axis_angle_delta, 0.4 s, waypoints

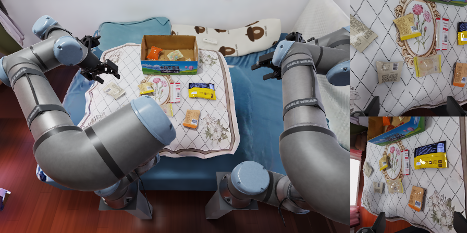R 388 -331 329, 23 65 -72, 1 -75 -67, 88. L 404 285 284, 12 -39 -92, -5 -92 38, 87. Camera -192 -9 931, 53 2 -85, 0 -100 -2

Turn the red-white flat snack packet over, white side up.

right position: 0.0 0.0 0.0; gripper: 8.7
left position: -1.5 7.5 5.6; rotation: -0.91 -0.20 0.35 19.1; gripper: 8.7
